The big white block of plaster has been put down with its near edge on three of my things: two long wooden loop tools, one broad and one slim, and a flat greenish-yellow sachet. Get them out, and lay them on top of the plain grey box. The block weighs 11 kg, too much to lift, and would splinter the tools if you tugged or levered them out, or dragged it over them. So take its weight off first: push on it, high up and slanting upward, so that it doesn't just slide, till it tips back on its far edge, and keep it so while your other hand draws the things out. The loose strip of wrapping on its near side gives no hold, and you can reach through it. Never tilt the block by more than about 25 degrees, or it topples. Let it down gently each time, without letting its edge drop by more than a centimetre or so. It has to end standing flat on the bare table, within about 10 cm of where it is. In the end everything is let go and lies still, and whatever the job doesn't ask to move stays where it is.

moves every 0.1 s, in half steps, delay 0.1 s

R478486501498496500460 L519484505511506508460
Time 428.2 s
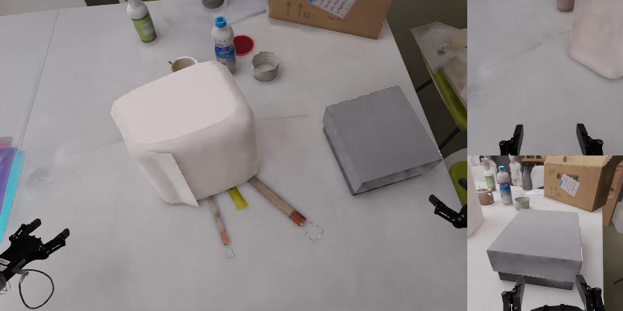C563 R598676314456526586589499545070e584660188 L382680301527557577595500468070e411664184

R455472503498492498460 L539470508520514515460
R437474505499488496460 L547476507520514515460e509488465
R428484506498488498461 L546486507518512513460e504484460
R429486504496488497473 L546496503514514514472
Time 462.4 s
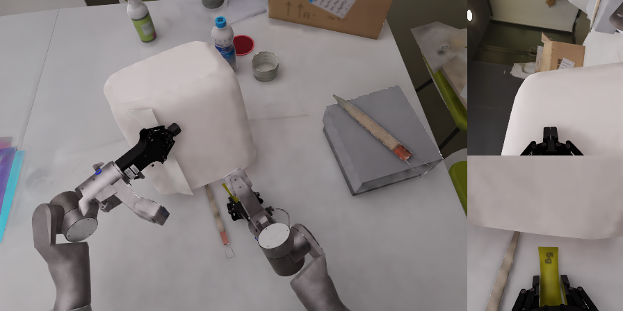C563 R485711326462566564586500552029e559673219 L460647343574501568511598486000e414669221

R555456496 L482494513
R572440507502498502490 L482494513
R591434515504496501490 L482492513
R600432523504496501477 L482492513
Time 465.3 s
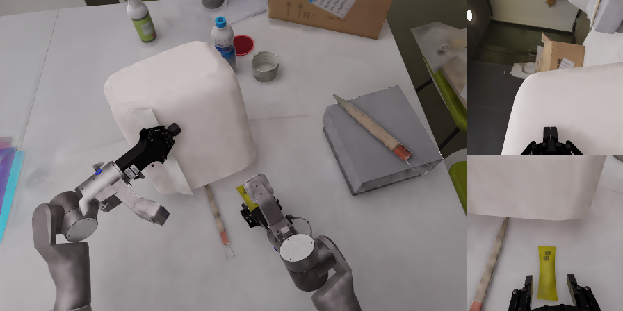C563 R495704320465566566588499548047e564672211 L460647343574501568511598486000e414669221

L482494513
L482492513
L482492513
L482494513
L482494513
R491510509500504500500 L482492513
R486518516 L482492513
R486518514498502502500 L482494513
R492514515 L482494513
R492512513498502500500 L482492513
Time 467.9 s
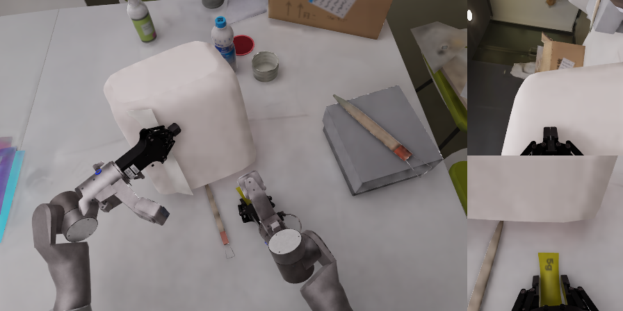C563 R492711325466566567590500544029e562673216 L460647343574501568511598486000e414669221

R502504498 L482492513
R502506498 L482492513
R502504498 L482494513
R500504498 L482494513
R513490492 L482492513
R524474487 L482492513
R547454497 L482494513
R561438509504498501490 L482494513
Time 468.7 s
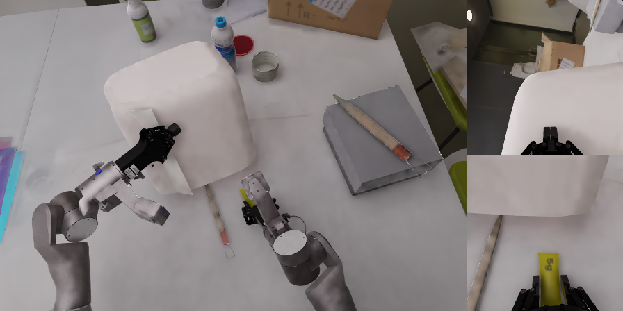C563 R495709322466568565589501545029e565672215 L460647343574501568511598486000e414669221

R578432520504496499490 L482492513
R584430522504494501490 L482492513
R590426532504492501490 L482494513
R592428534504492499490 L482494513
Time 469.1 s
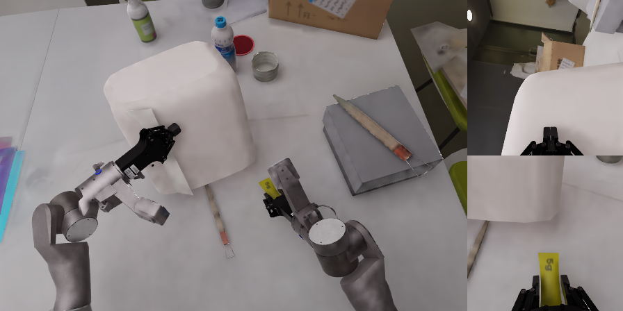C563 R510698324463568563587502549029e576670216 L460647343574501568511598486000e414669221

R582436534506494499490 L482492513
R571448529504496499490 L482492513
R563454525504496499474 L482494513
R563456525504496499492e564460520 L482494513
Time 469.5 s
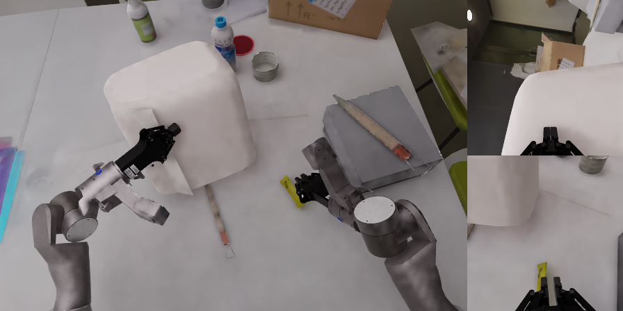C563 R525688329460568562585501553004e589664220 L460647343574501568511598486000e414669221

R567458526504496499500e566454518 L482492513
R500500500500500500500 L482492513
R500500500500500500500 L482494513
R495494495 L482494513
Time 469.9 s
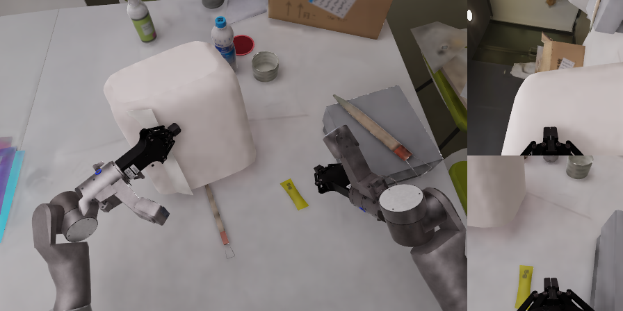C563 R532685331459568561584501555000e597659222 L460647343574501568511598486000e414669221

R517486511 L482492513
R501492504 L482492513
R499492504 L482494513
R499494504 L482494513
R499494504 L482492513
R500494502 L482492513
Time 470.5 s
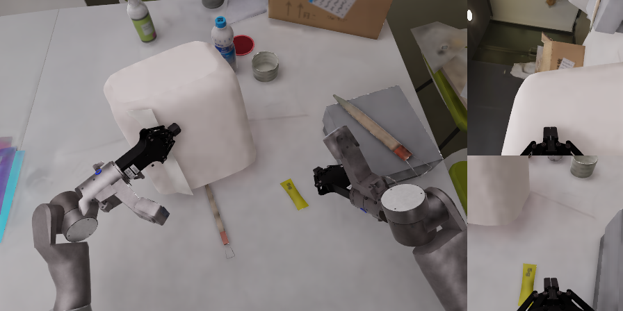C563 R533684331458568561583502555000e598659222 L460647343574501568511598486000e414669221

R500496502 L482494513
L482494513
L482492513
L482492513
L482494513
R493518493498502498514 L482494513
R486536486498504498510 L482492513
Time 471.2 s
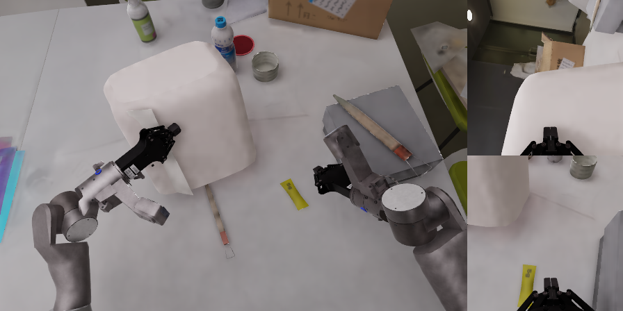C563 R533684331459567561584501555001e597659222 L460647343574501568511598486000e414669221

R475552476496504497520 L482492513
R476558474494506497513 L482494513
R483538481494504499509 L482494513
R487534482494502499515e499502494 L482494513
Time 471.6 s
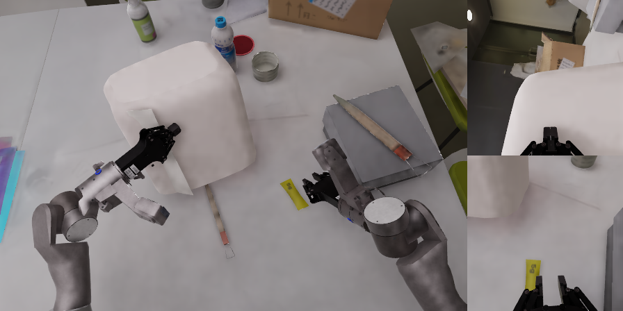C563 R529692328463569562585500552021e594662219 L460647343574501568511598486000e414669221

R488536486496504497514e499500494 L482492513
R486540484496502497508 L482492513
R490526486 L482494513
R494522489498502500513 L482494513
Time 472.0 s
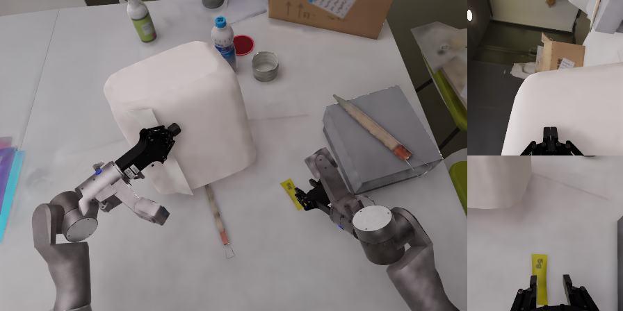C563 R527697326464570561586500550035e593662218 L460647343574501568511598486000e414669221

R493522491498504498513 L482492513
R492522489496502497508 L482494513
R493520491e502498502 L482494513
R495518493e506496501 L482492513
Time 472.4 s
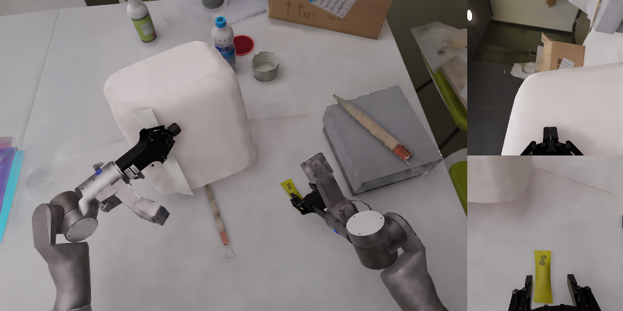C563 R526701324466571561587500549047e591663217 L460647343574501568511598486000e414669221

R495516493498502498500 L482494513
R495516493 L482494513
R495514493 L482492513
R499510494 L482492513
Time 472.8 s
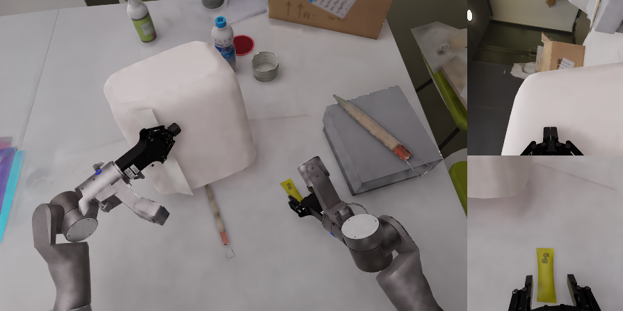C563 R525703324467572561588499548047e591663216 L460647343574501568511598486000e414669221

R499506496 L482494513
R498504498 L482494513
R498504498 L482492513
R500504498 L482492513
L482494513
L482494513
L482492513
L482492513
R493512507 L482494513
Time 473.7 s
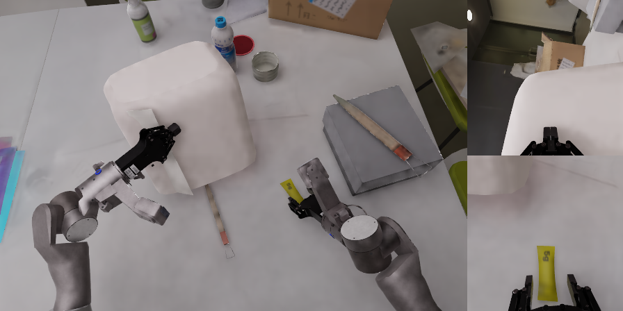C563 R525704323467572561588499548047e591663216 L460647343574501568511598486000e414669221

R488520514498500500500 L482494513
R488518514 L482494513
R490512515 L482494513
R492512511498500502500 L482492513
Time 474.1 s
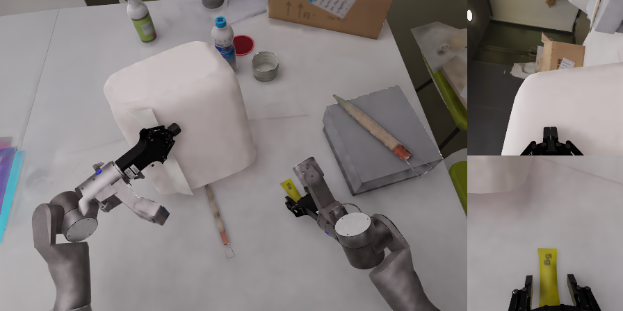C563 R523708325468573560588499548047e589664218 L460647343574501568511598486000e414669221

R493512509 L482492513
R495506507 L482494513
R495506503 L482494513
R497508504e509494507 L482494513
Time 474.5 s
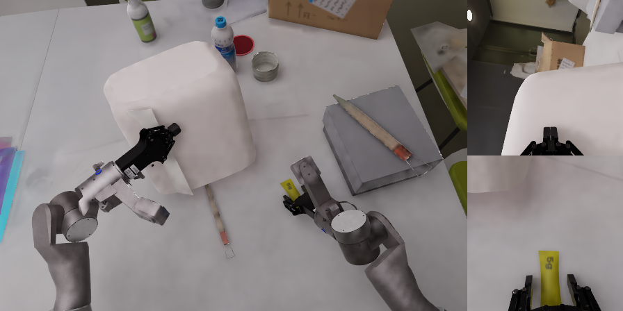C563 R522710327467573560588500548047e588665220 L460647343574501568511598486000e414669221

R498512502e509494507 L482494513
R504512503 L482492513
R504510499500500498495 L482492513
R503510496498500498495 L482494513
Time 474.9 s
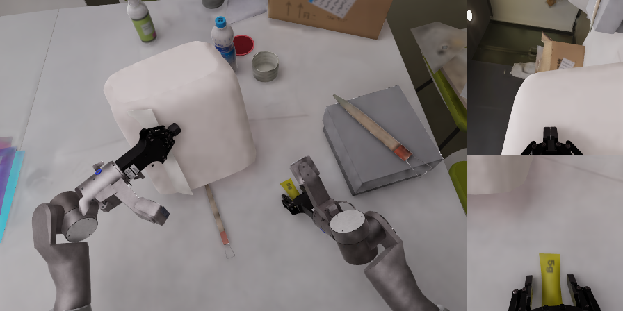C563 R521711328467572561588500548047e589664221 L460647343574501568511598486000e414669221

R503510494496500499494 L482494513
R501510494496500499494 L482494513
R501508492496500499494 L482494513
R499508492496500499494 L482494513
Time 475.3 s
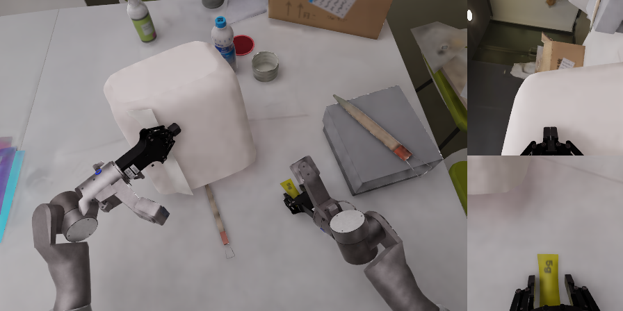C563 R522711328467572561588500547040e589664221 L460647343574501568511598486000e414669221

R499508492498500500494 L482492513
R499508492498498500494 L482492513
R499508492496498499494 L482494513
R499508494496498499494 L482494513
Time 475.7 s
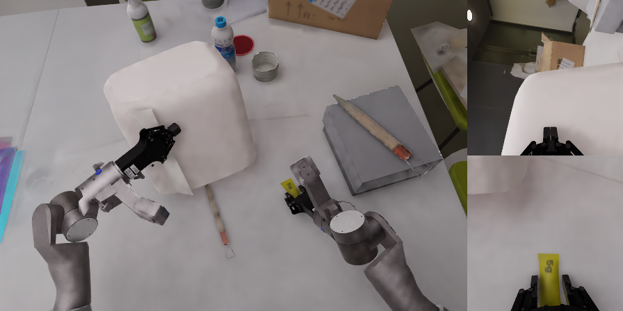C563 R522711328468572561588500547032e589664221 L460647343574501568511598486000e414669221

R499508494498500500494 L482494513
R499508494498500500495 L482492513
R499508494498500500495 L482494513
R499508494498498500507 L482494513
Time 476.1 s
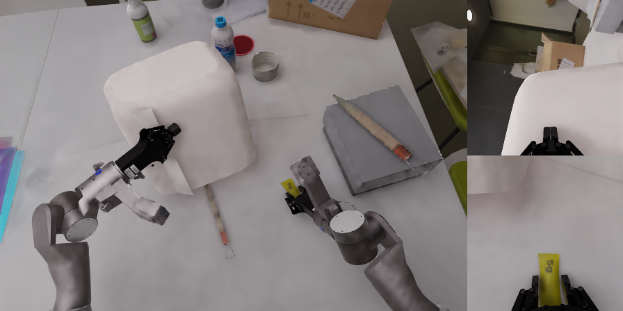C563 R522711328468572561588500547030e589664221 L460647343574501568511598486000e414669221

R499508494 L482494513
R499508494 L482494513
R499508494 L482494513
R501508494 L482494513
R501508494 L482492513
R499508494 L482492513
R499508494 L482494513
R502488498 L482494513
R506468503 L482494513
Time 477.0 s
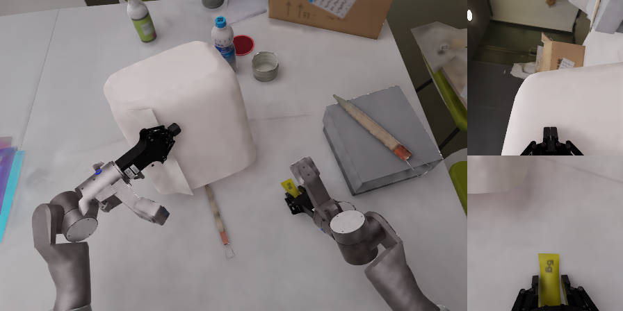C563 R522711327467573560588500548030e589664221 L460647343574501568511598486000e414669221

R516440513 L482494513
R527418522502498500500 L482492513
R541406526504494501500 L482494513
R554398532504490501500 L482494513
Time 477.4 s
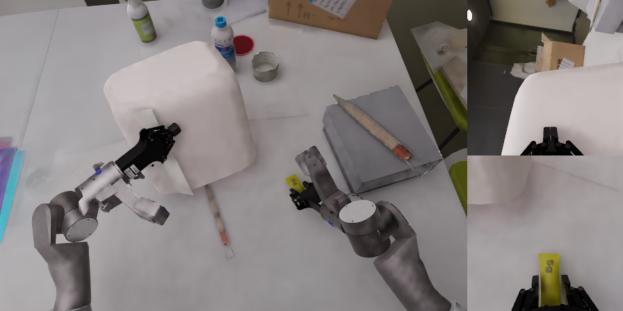C563 R525701328466574558587501550030e592662224 L460647343574501568511598486000e414669221

R567402536504490499500e569442539 L482492513
R575406539506492499500 L482494513
R576430533505494497500 L482494513
R574450531504496499500 L482494513
